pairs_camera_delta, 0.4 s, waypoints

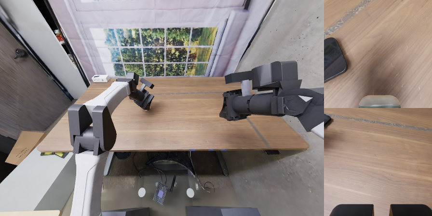R 248 32 421, -14 -1 99, 98 -17 13, 0. L -113 -8 677, 42 24 87, 71 51 -48, 59. Camera 547, -1 -69 -72

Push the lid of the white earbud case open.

R: position x=-40 y=+0 z=+29 rotation rx=-1.4 ry=-15.4 rz=-15.3 | L: position x=+30 y=+8 z=-50 rotation rx=-2.3 ry=+18.5 rz=+8.6 grip=-41
